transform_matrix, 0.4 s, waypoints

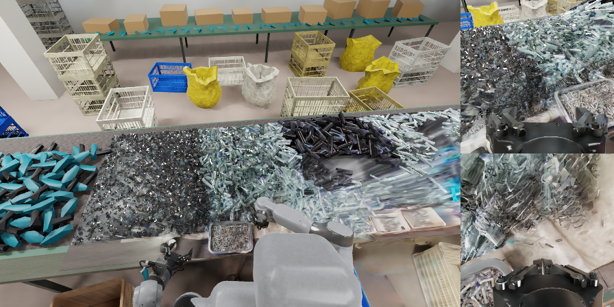R 487 -66 -14, 0 1 -100, -34 -94 -1, 2. L 309 328 192, 80 -21 -56, -26 -96 -2, 88. Camera -48 77 1264, 67 3 -74, 4 -100 -1
right matrix: 0.940 -0.341 0.004 0.487 -0.341 -0.940 0.005 -0.066 0.002 -0.006 -1.000 -0.014; gripper: 0.002
left matrix: 0.537 -0.264 0.801 0.309 -0.162 -0.964 -0.209 0.328 0.828 -0.018 -0.561 0.192; gripper: 0.088

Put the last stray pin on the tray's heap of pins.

right matrix: 0.940 -0.341 0.006 0.485 -0.341 -0.940 0.003 -0.067 0.005 -0.005 -1.000 0.016; gripper: 0.000
